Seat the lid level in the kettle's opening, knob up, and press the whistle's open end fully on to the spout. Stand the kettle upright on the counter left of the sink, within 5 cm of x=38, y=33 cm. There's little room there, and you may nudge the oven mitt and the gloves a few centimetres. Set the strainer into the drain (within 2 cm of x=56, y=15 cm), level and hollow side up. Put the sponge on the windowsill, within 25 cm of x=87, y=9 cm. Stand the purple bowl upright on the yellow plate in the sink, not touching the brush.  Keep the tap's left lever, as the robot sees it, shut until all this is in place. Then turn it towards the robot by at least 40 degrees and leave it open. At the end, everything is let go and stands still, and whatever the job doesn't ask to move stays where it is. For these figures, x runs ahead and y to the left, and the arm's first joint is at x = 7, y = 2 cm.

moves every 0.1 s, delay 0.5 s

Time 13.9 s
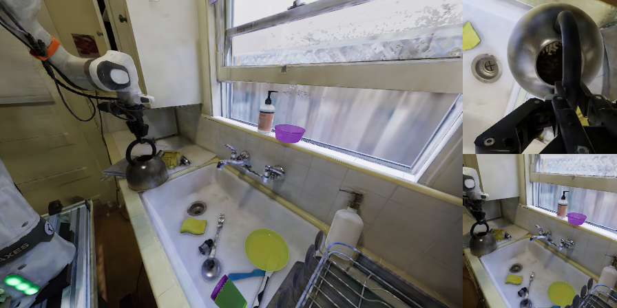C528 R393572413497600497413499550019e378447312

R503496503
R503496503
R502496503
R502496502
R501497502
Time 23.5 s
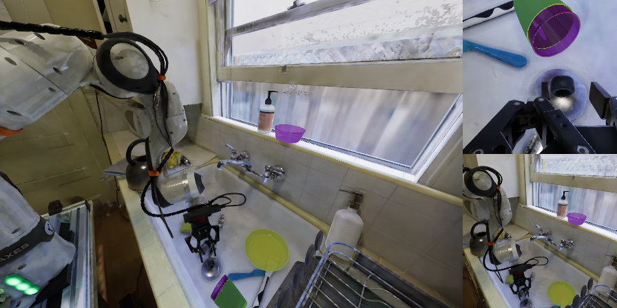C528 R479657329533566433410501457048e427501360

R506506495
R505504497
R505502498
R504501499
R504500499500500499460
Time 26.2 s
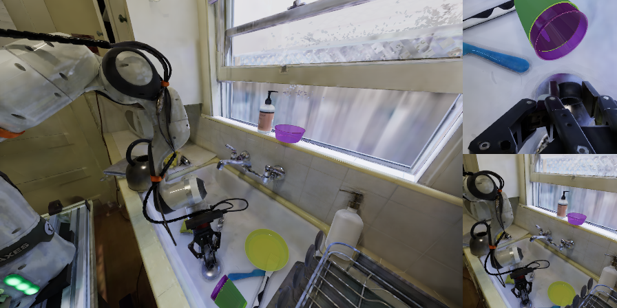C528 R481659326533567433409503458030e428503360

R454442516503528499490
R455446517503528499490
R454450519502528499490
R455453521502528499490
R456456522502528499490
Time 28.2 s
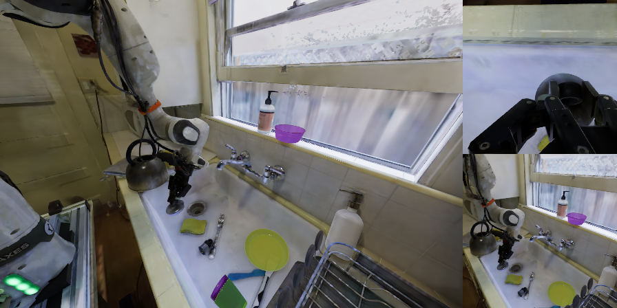C528 R438613362465579450433516572030e411465341

R473455526503527504490
R471456525503527504490
R469458524502527505490
R467459524502527505490
R466462525502527505490
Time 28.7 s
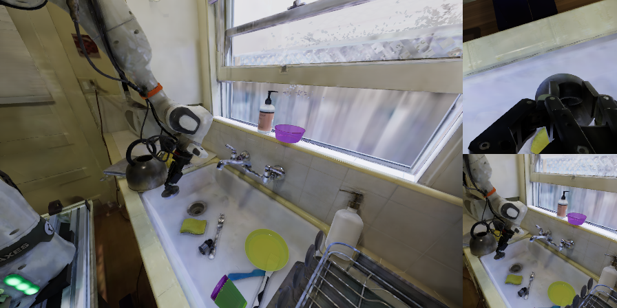C528 R432602374451581468462513592030e407459335

R465464525503527505490
R465468526503527504490
R465472527503527503490
R465476527503525503490
R467479524503522503490
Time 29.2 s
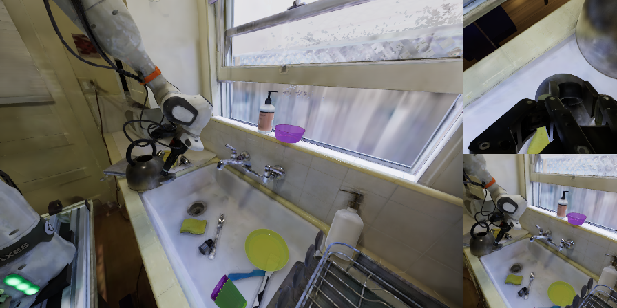C528 R425592385442581489497511599030e402455329

R470481520503519503490
R477484512503512502490
R479485510503510502490
R481486509503509502490
R481486510503509503490
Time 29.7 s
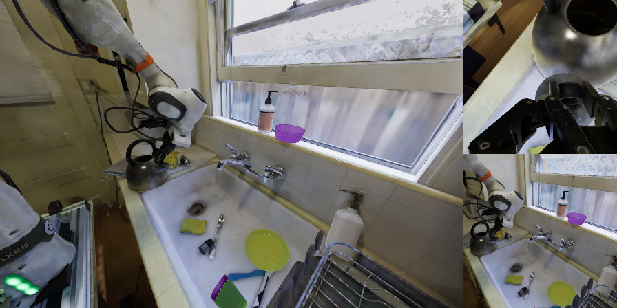C528 R416585396439578511529509595030e397452323

R481487509502507502490
R482487509502506502490
R483487509503506502490
R483486509503506502490
R484487508503505502490
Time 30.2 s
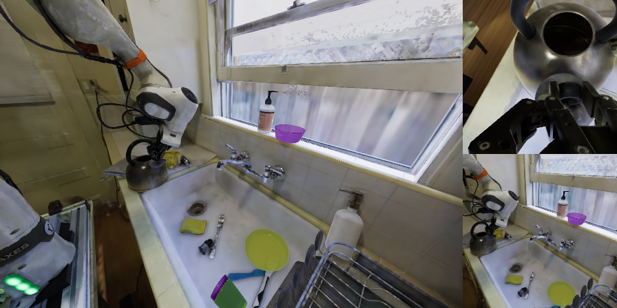C528 R412584400440577521542508590030e394450321

R486487505502503501490
R488487503502502501490
R489487502
R489488502
R489488502
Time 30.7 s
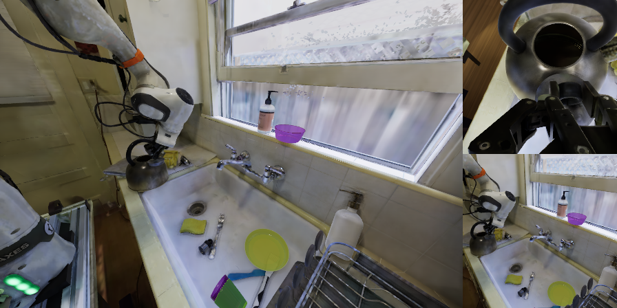C528 R409584403441576526550509586030e392450320

R490489501
R493492500
R497495499
R499498499
hold
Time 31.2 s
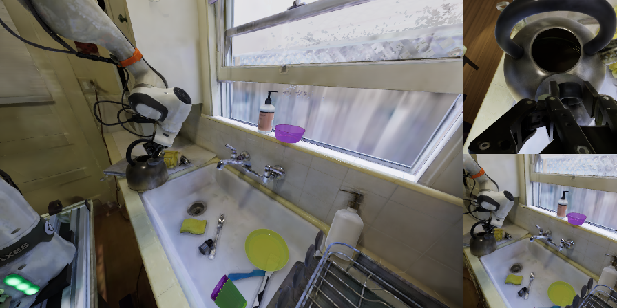C528 R408583405441576528552508585030e391449319

hold
hold
hold
R489502507500499501490
R477503515499498501490
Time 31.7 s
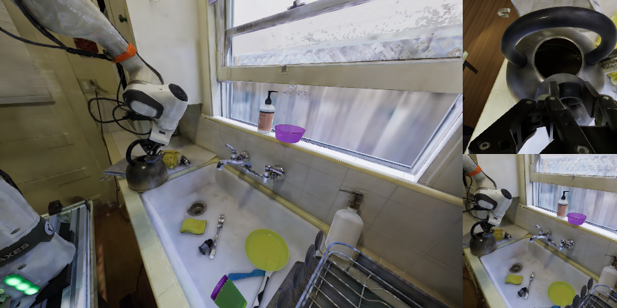C528 R406580405442576529552507585030e389448317

R468506520
R464509523
R470513521
R477516518
R486518514
R491519511
R493517510
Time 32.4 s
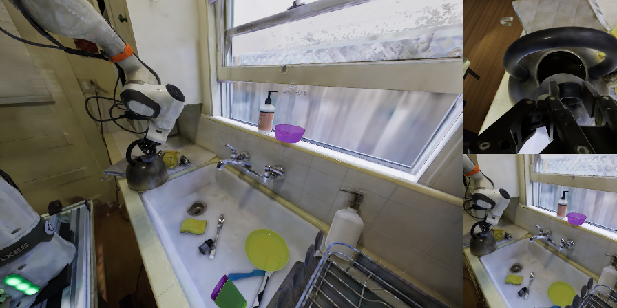C528 R398580408439574528550508586030e388449318

R493515510
R496517507502499501490
R498519505503499503490
R499520503503498503490
R501521501503498504490
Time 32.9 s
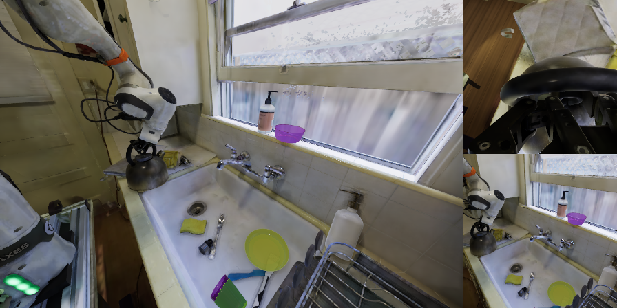C528 R390583412439574528551509586030e388449321

R503519501503498505490
R504519500503498505490
R505521499503498505490
R504521500502498504490
R503521500
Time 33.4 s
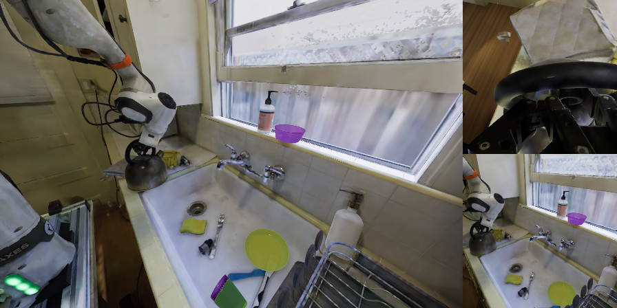C528 R389585413438572530552509585030e389450323

R503521500
R503521500
R503521500
R503521500
R503521500
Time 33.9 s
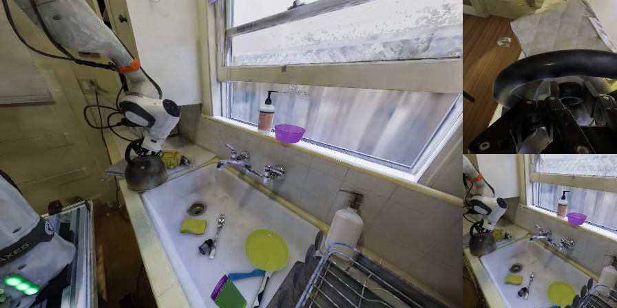C528 R390586413433567534551507586030e392451325

R503521500
R503521500
R502511500500499500490
R501501500500500500490
R501501500500500500514
R501501500500500500514
R501501500500500500514
R501501500500500500507
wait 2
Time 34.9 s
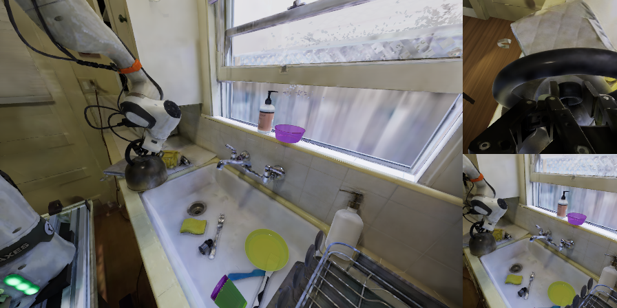C528 R390586413433566534551507586030e392451325

hold
hold
hold
hold
hold
hold
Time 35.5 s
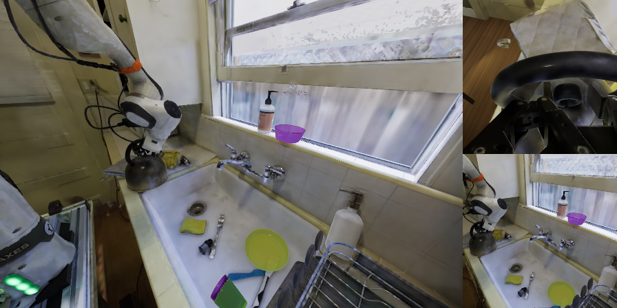C528 R390586413433566534551507586043e392451325

hold
hold
hold
R510495495
R520489490
R532488483
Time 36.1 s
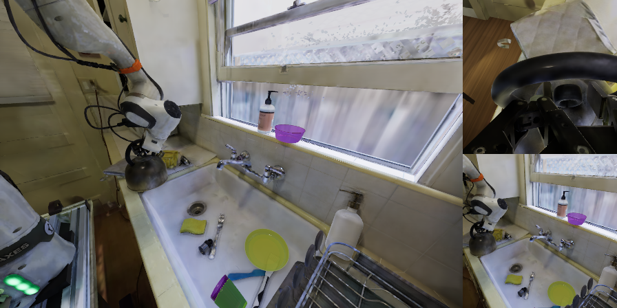C528 R390586413433566534551507586043e392451325

R541488478
R542489476
R540498473502495497500
R537506472503491494500
R533511473503489493500
R530519473504486492500
R530525472504483491500
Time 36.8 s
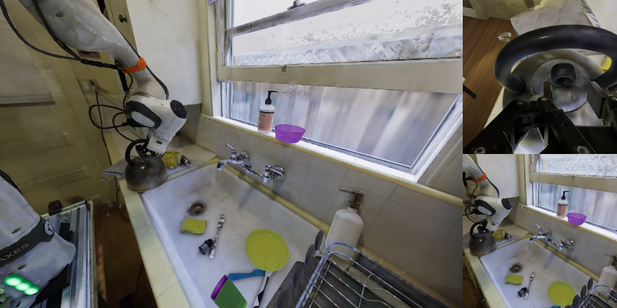C528 R400584408433566535552508585043e394451323

R527527475504484491500
R529530475504483491500
R531532475504482490500
R530531478504484490500
R532532477504483489500
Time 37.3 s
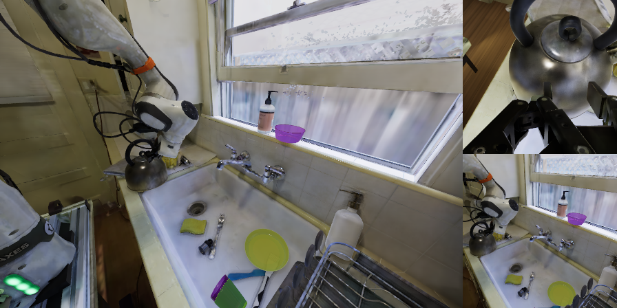C528 R410587399435569531544501590043e397451322

R533533476504482489500
R531530478504483490500
R533531477504483490513
R534533476504482489513
R532531478504484490511
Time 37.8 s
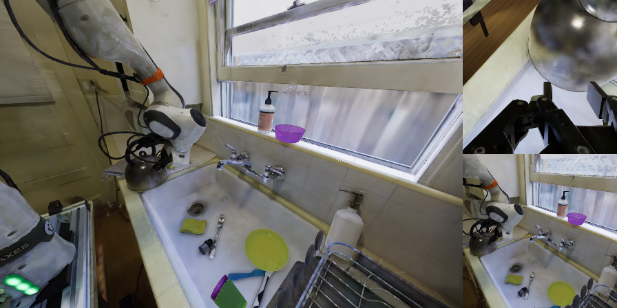C528 R419598388437574522524492597043e403454326

R533532477504483490500
R534533476505482490500
R532530478504483490500
R533531477504482490500
R534532477504481490500
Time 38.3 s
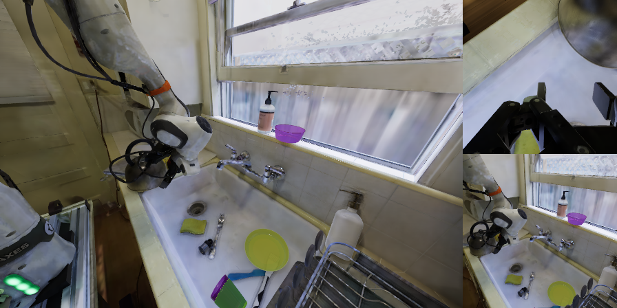C528 R428608379442580514503485599057e408458329

R533529479504482490500
R534531479504482490500
R536533478504481490500
R533530480504483491500
R535532480504482491500
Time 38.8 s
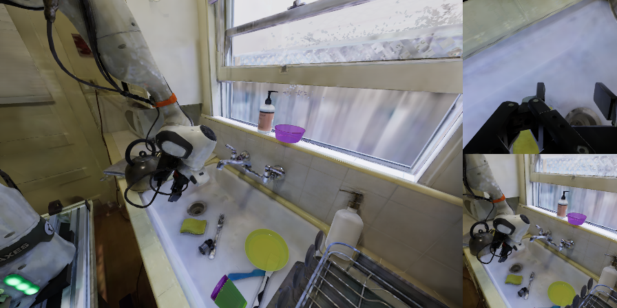C528 R436617371448585508484481597057e413461332

R537533480504481491500
R535531482504482491500
R536532482503481491500
R537534482503480491500
R535531485503482492500
